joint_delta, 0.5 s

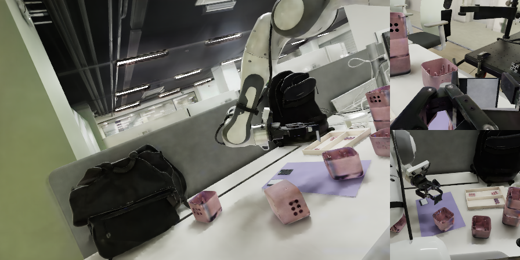R joints 17 51 2 -84 -36 61 -27, 462 -15 200, -63 -76 -16, -77 64 3, 53. Camera -83 600 399, 95 -30 -7, -31 -88 -36

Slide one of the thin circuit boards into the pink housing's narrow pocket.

R523634477627512409518460
